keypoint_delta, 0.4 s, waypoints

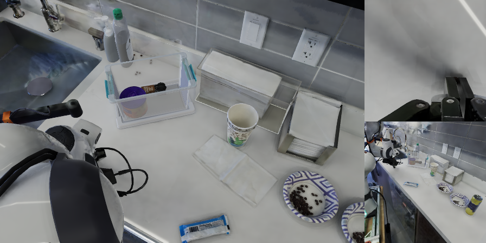R -292 837 417, -12 93 33, -93 0 -36, 6. Camera 851, 0 83 56, 100 0 0

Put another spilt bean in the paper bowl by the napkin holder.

R570472444497500496508500500
